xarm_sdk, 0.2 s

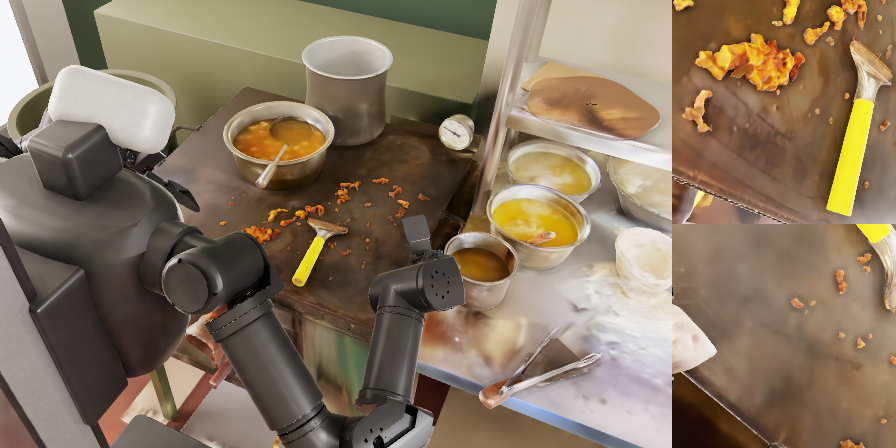R 380 -378 34, 46 41 -79, 67 -74 0, 46. L 334 77 73, 33 -62 -71, -89 -46 0, 92. Camera -446 -608 1006, 67 30 -68, 43 -90 2
right.set_servo_cartesian([379.6, -378.0, 33.6, -179.9, -38.0, 42.0])
right.set_gripper_position(421)
left.set_servo_cartesian([333.8, 76.7, 73.1, -179.9, -44.9, -62.5])
left.set_gripper_position(850)

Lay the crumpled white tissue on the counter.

right.set_servo_cartesian([380.5, -377.6, 36.3, -180.1, -38.4, 42.5])
right.set_gripper_position(360)
left.set_gripper_position(849)
